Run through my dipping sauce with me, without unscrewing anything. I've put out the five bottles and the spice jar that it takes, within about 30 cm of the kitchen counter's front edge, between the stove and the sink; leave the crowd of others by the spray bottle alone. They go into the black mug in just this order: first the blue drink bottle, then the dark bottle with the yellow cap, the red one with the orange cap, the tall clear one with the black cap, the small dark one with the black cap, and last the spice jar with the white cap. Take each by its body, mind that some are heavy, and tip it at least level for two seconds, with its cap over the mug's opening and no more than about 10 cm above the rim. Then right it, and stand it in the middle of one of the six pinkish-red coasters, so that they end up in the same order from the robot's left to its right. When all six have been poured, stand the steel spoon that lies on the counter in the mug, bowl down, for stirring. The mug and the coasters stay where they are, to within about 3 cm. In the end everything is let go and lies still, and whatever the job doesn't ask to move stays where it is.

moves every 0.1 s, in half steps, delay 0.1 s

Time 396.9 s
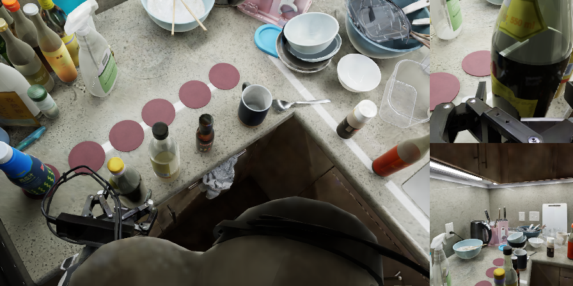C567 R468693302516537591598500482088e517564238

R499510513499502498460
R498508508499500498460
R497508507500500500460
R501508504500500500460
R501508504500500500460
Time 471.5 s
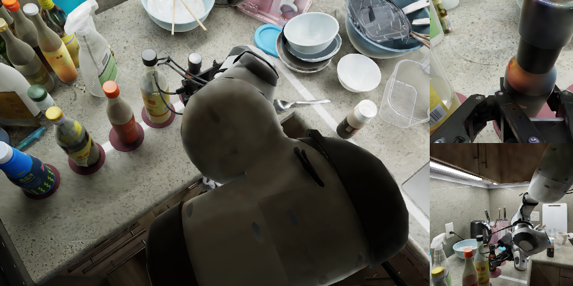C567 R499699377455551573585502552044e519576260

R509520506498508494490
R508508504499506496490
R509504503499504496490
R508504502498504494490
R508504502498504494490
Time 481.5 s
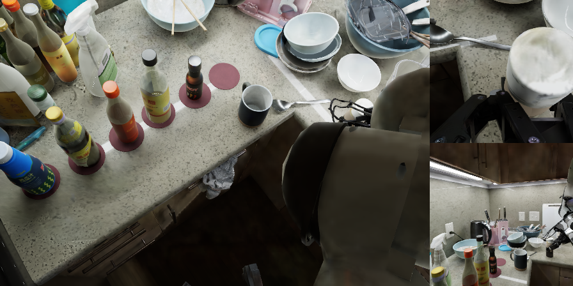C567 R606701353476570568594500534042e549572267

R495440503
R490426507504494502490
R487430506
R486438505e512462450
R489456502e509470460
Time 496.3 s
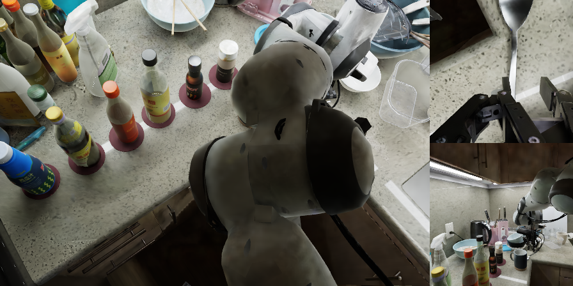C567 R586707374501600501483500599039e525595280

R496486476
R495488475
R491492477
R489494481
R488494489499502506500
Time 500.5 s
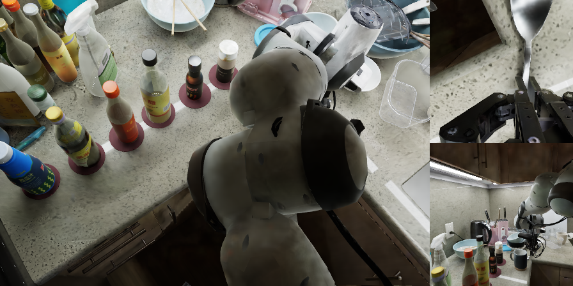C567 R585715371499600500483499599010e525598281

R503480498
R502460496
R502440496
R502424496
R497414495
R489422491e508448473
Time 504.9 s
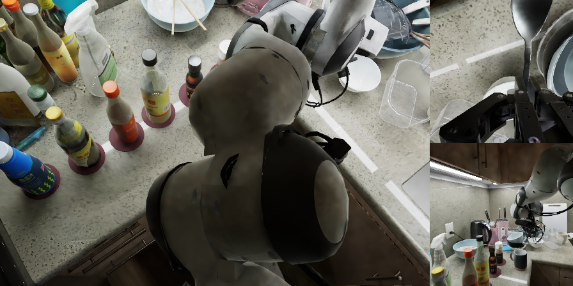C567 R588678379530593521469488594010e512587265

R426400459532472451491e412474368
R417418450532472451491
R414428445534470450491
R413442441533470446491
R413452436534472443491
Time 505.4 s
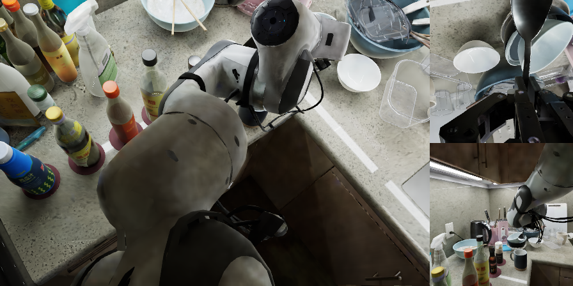C567 R570659377549571550446480582010e494586243

R420464436534474443491
R428472438533476446491
R446482445529480454491
R460492452525484459491
R481496465519490470491
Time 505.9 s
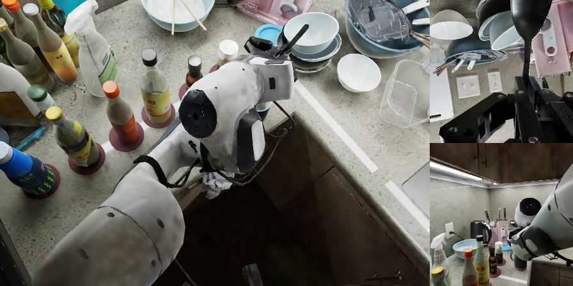C567 R552654369555546570427484567010e480598224

R495496475514492478491
R508496483510496486491
R513496487505500494491
R514498488
R512500489
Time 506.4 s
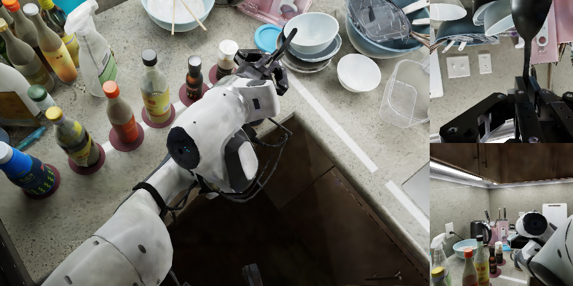C567 R548653365556531577421490561009e475611218

R509502489
R509502489
R508502490
R506504491
R501504494
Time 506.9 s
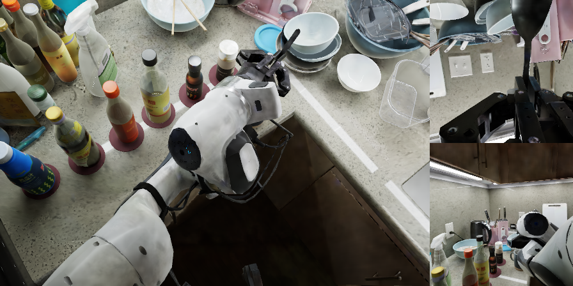C567 R549653365556531577422489562009e475611218

R501504497
hold
hold
hold
hold
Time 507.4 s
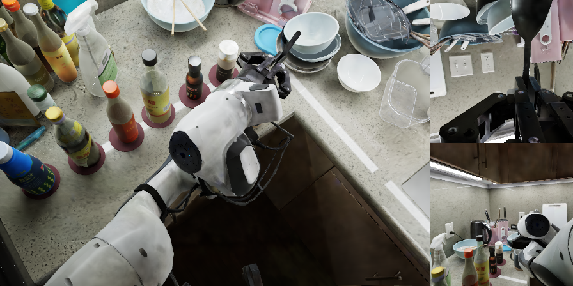C567 R549653364556531577422489562009e475612217

R498510501
R496520501501498497491
R496532501
R497542499501498494491
R501544502503500493491
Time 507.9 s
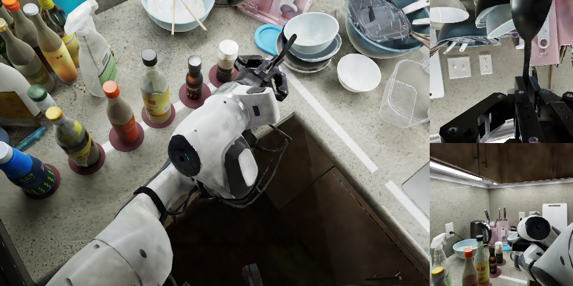C567 R548656363555531577421491561009e474613217

R505546504506500491491
R507544507509502492491
R508546509509502492491
R508544512509502492491
R506544515510500493491
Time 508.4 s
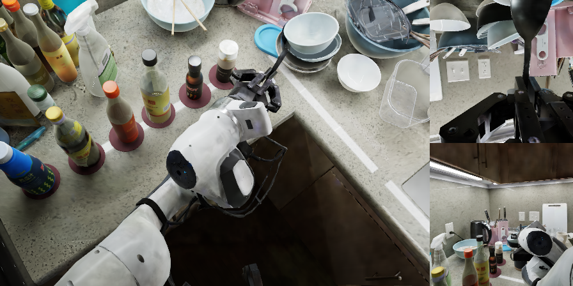C567 R546666361556529578420494559009e473620217

R504544517510500493491
R505546518510500493491
R507548517508500494491
R507548517508498494491
R509542516508498494491
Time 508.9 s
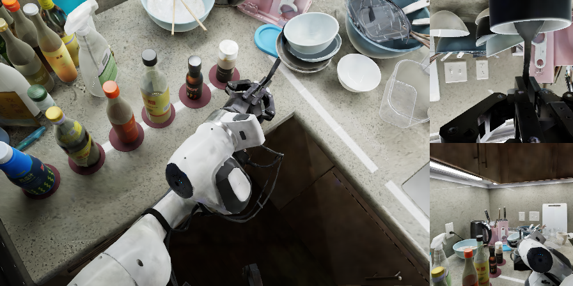C567 R545674361555526579419496558009e472630216

R510534518509500496491
R511522517508500497491
R511512517507502500491
R511506517506502501491
R510502515
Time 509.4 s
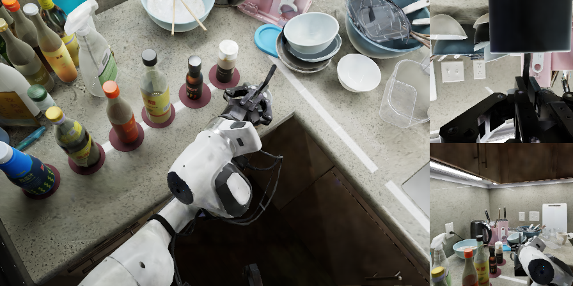C567 R545679361555523581418498557009e472638216

R512502514
R512502514
R511502512
R507502510
R502500506
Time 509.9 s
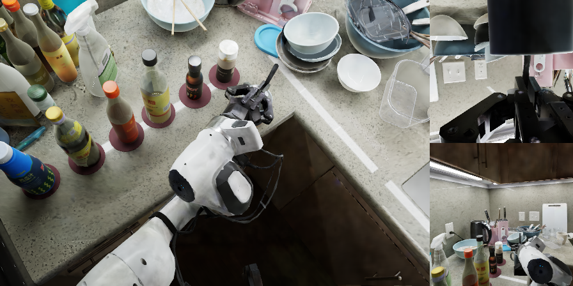C567 R546680363555522580418496557009e472639217

hold
hold
hold
hold
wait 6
R499498496499500498540
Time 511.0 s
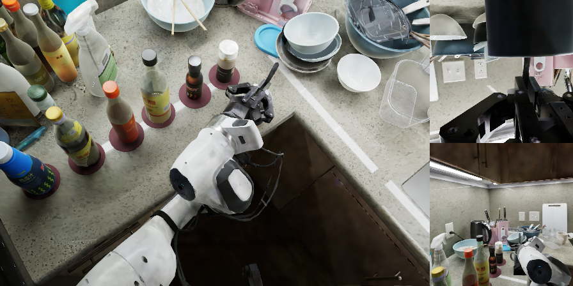C567 R546680364555521581418496557009e472640218

R499498496499500498540
R501498494500500500540
R504498495500502500536
R499498491498502501527
R495498486498500501519
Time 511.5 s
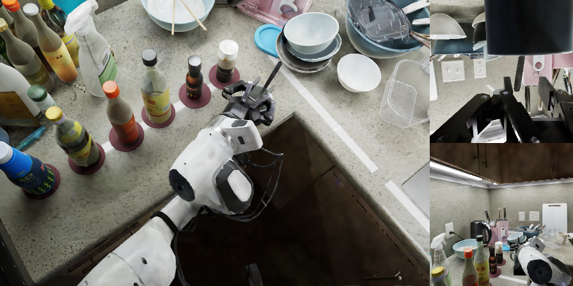C567 R546679363555521581418496557040e472640217

R482492471495500503510
R474490455493500505500
R463484438491500508500
R456484426488500511500
R458486424486500512500
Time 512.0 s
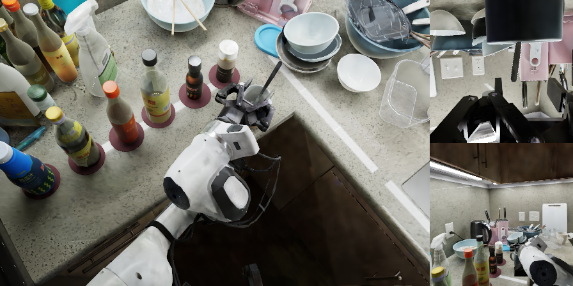C567 R543677360554521582417496556055e472639211

R466490429485500510500
R479496444487500509500
R489500459487502506500
R496504476489502505500
R499506488491502504500
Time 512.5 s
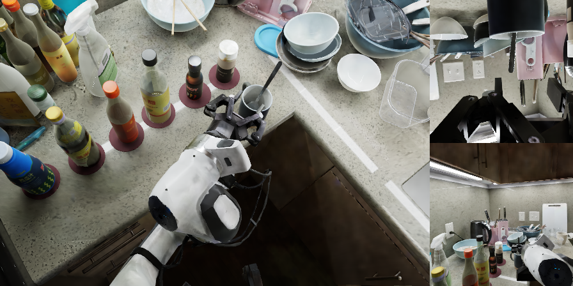C567 R536673348552526581417494555055e473631196

R499506496492502503500
R501508497492502503500
R499508498492500503500
R499506498494500502500
R497506499494500502500
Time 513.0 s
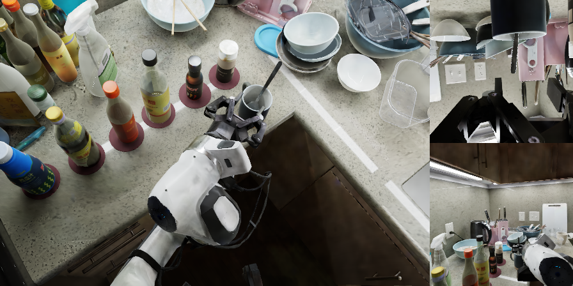C567 R536673347552528581417494556055e474630195

R500504500
hold
hold
R502502503
R502500503
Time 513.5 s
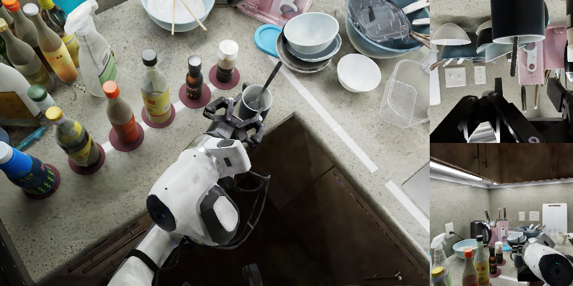C567 R535674347552531580417495556055e474627196

R502500503
hold
hold
R498500504
R498500504
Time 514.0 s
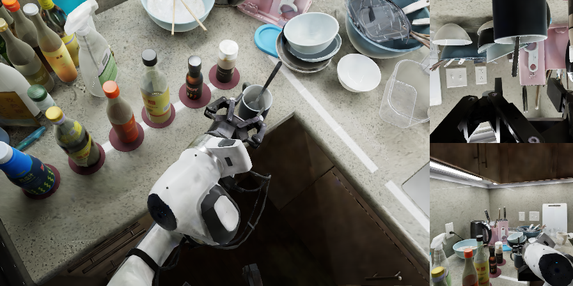C567 R536674347552531579417495556055e474626196

R498500504
R498500504
hold
hold
hold
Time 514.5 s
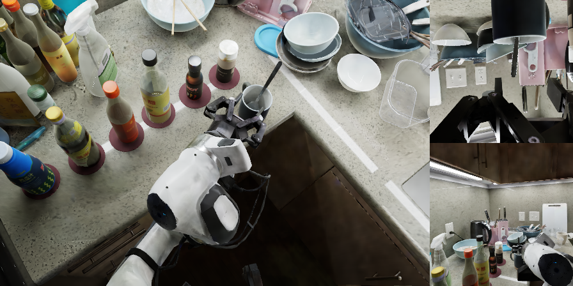C567 R536674347552531580417495556055e474626196

hold
hold
hold
hold
hold
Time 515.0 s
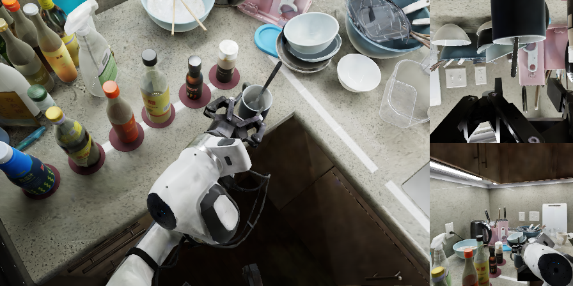C567 R536674347552531580417495556055e474626196

done
